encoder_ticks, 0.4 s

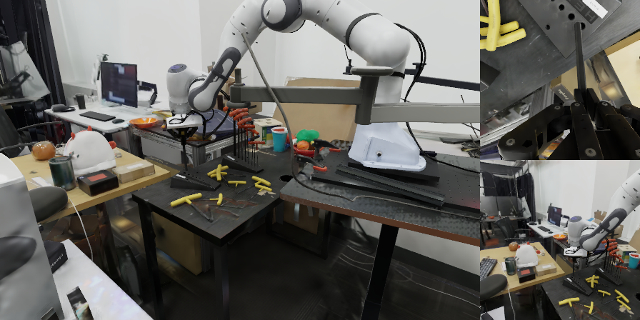R joints 3 57 1 -82 -37 147 82, 755 15 176, 22 -29 -93, 77 64 -1, 11. Camera -63 1025 594, 44 -82 -37, -88 -47 -1
2081,2697,2062,1112,1627,3721,2978,11

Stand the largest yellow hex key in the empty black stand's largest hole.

2077,2731,2063,1152,1629,3726,2972,0
